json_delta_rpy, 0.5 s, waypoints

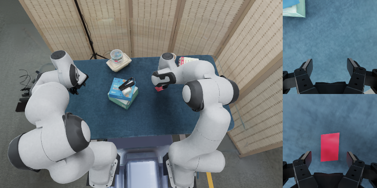R 560 -137 64, 1 0 -100, -89 -45 -1, 65. L 409 404 235, 0 0 -100, -89 45 0, 62. Camera -101 9 1168, 46 0 -89, 2 -100 1

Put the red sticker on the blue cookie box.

{"right": {"position": {"x": -2.1, "y": 0.3, "z": -53.2}, "rotation": {"roll": 0.1, "pitch": 0.3, "yaw": -0.9}}, "left": {"rotation": {"roll": 0.1, "pitch": 0.0, "yaw": 0.0}}}
